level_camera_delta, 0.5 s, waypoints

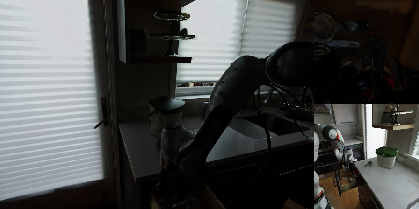R 67 611 576, 0 100 0, -85 0 -52, 28. Camera 541, 1 30 95, 100 -3 0

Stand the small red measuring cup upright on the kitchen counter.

R502518498500499500499
